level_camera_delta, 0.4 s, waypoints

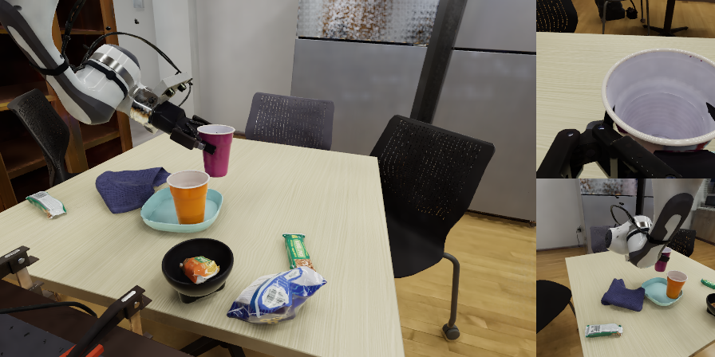R -111 261 736, 90 41 -13, -14 1 -99, 80. Camera 421, 2 43 90, 100 -5 0

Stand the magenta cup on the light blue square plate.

R424486469503501501501
